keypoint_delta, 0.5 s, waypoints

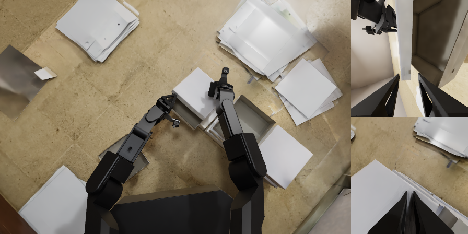R 197 1187 310, -4 88 48, 98 11 -13, 13. L -12 1139 238, 60 44 67, -28 90 -34, 41. Camera 1416, 0 99 13, 100 0 0

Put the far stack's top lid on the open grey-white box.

R499500500505500499497499500 L509505511500503498502494500
